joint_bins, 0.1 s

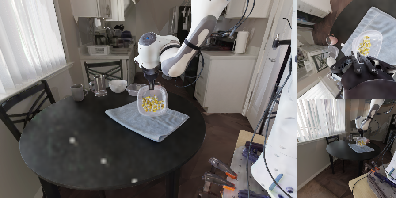R joints 3 13 -12 -126 -59 149 11, 606 -159 199, 28 -55 -79, -41 67 -62, 16. Camera 139 568 509, 51 -75 -41, -83 -56 0

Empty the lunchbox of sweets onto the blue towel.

135 127 130 124 113 115 147 0
